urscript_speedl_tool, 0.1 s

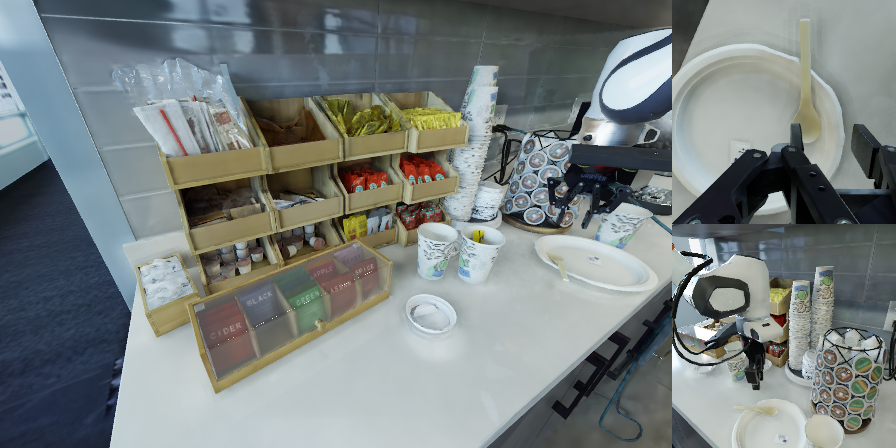R 525 290 535, 1 100 -3, -85 3 53, 42. Camera 418, -1 47 88, 100 2 0

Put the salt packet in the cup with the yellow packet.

speedl(in_tool([-0.169, -0.178, 0.116, -0.01, 0.00, 0.13]), a=5)
rq_move(136)
